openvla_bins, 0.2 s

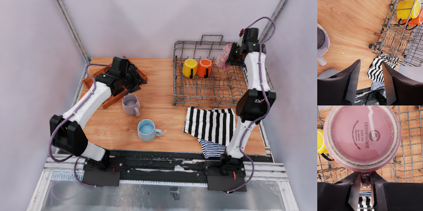R 388 -238 965, -1 -18 98, 97 25 6, 15. L -87 -107 893, 38 -18 91, 70 -59 -41, 43. Camera 928, -1 -52 -85

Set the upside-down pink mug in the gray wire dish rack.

139 124 136 129 141 123 0 124 132 140 119 115 133 123
